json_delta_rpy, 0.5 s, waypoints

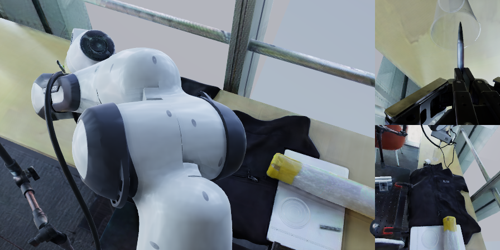R 524 566 213, 17 55 -82, -95 31 1, 8. Camera 54 -2 1036, 48 21 -85, 40 -92 0

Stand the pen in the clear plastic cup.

{"arm": {"position": {"x": 11.2, "y": 33.8, "z": -39.4}, "rotation": {"roll": 6.2, "pitch": -2.1, "yaw": 0.4}, "grip": 0.00}}
